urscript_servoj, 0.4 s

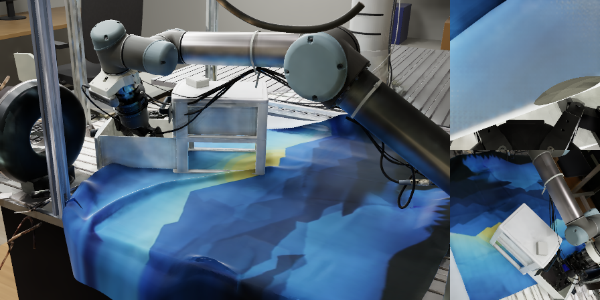R joints 5 -33 38 -100 -117 -80, 869 25 25, 12 -45 -89, 99 -5 16, 87. Camera 33 1107 564, 44 -82 -37, -88 -48 1
servoj([0.0897, -0.5731, 0.6614, -1.7385, -2.0392, -1.3928])
rq_move(0)

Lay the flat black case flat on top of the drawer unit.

servoj([0.0930, -0.5497, 0.6220, -1.7179, -2.0399, -1.3895])
rq_move(1)
